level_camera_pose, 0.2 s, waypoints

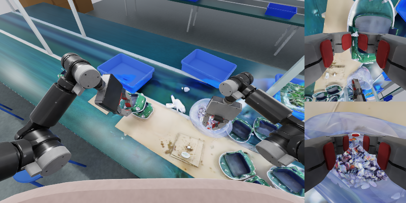R 383 776 402, 1 100 1, -91 0 41, 39. L -126 636 437, 28 93 22, 16 -28 95, 14. Base. Camera 809, 1 79 61, 100 -1 0
R596694350501600501409500541039 L468659359528593522516472595014 B500500500

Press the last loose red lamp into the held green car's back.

R596694351501600501409500541039 L468659359528593523516472595014
